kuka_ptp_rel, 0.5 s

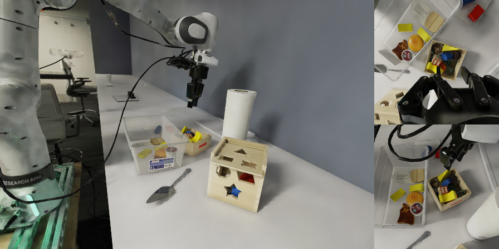R joints 4 9 1 -102 1 104 55, 571 50 194, -14 1 -99, 76 65 -10, 49. Camera 205 -629 374, 43 84 -33, 90 -44 5

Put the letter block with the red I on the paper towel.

PTP_REL {A1 -1.30, A2 5.64, A3 -2.73, A4 5.15, A5 4.02, A6 -4.29, A7 14.79}
GRIP(49.5)
